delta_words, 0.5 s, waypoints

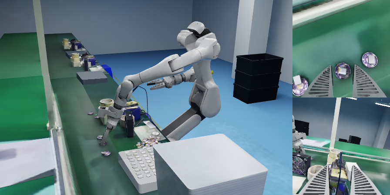R 30 644 2001, -94 17 -30, -33 -17 93, 59. L -261 842 1544, -39 92 0, 1 0 100, 57. Camera 865, 0 34 94, 100 0 0

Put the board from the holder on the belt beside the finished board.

R right 0 ccw 1 open 1 L right 9 up 36 near 1 tipaway 0 open 1
